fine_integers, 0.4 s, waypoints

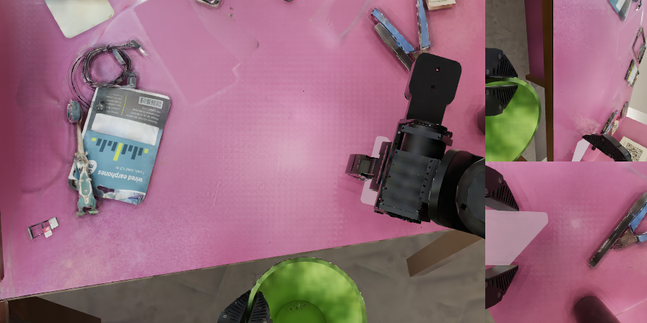R 354 -183 20, 18 -10 -98, -43 -90 1, 71. L 232 20 -37, 74 -43 -52, -32 -90 29, 9. Camera 158 48 1026, 24 -4 -97, -17 -99 0
35438,-18320,2020,29955,-6842,3085,7132,23157,2039,-3656,24136,-2181,12377,944

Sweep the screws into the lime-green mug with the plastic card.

35415,-18323,2014,29952,-6839,3081,5982,21652,2328,1132,24188,-2187,12314,0
